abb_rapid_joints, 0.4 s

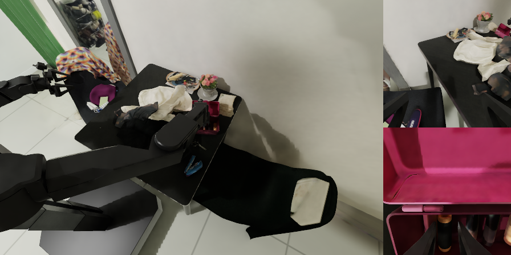R joints -66 33 85 -32 -75 24 60, 585 -368 29, 10 4 -99, 43 -90 0, 27. L joints -8 -57 -5 118 55 -4 -24, 393 281 208, 81 -47 -34, -50 -87 0, 92. Camera 129 -572 805, 46 25 -85, 48 -88 0
T_ROB_R: MoveAbsJ [-65.8,32.7,84.6,-32.2,-75.4,24.0,60.1], vmax, fine, tool0;
T_ROB_R: g_MoveTo 26.7;
T_ROB_L: MoveAbsJ [-7.9,-56.8,-5.2,118.0,55.0,-4.0,-23.8], vmax, fine, tool0;
T_ROB_L: g_MoveTo 91.8;

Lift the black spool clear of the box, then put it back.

T_ROB_R: MoveAbsJ [-64.7,32.6,84.8,-31.3,-75.4,24.2,59.9], vmax, fine, tool0;
T_ROB_R: g_MoveTo 27.0;
T_ROB_L: g_MoveTo 93.2;
